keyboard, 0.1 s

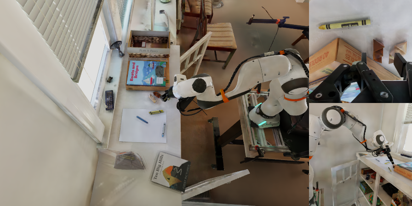R 66 964 557, -43 84 34, -65 -3 -76, 48. Camera 1024, 0 89 46, 100 -1 0

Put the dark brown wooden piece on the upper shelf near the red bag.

> x1
